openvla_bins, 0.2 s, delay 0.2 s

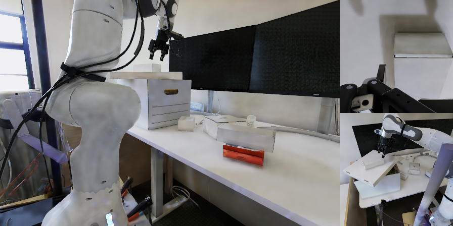R -82 -316 982, -29 88 39, -59 15 -79, 88. Camera 253, 0 -98 -19

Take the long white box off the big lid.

127 128 129 128 128 129 255
